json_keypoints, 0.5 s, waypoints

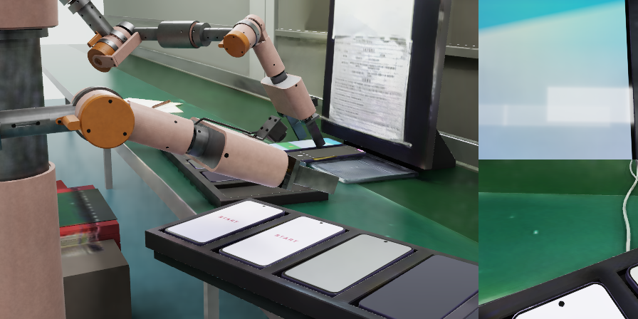R 368 -416 115, 94 -1 -35, 0 -100 2, 78. L 667 143 32, 50 1 -87, 0 -100 0, 78. Camera -8 -1112 330, 36 90 -24, 93 -37 0
{"right": {"points": [256.1, -415.9, 157.1, 368.3, -367.5, 113.9, 368.6, -465.5, 116.2]}, "left": {"points": [607.5, 142.5, 136.0, 667.2, 94.2, 31.5, 666.8, 192.1, 31.9]}}

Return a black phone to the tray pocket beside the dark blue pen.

{"right": {"points": [256.1, -416.1, 157.1, 368.3, -367.7, 113.9, 368.6, -465.6, 116.2]}, "left": {"points": [607.7, 142.8, 136.0, 667.3, 104.8, 31.6, 667.0, 182.3, 31.9]}}
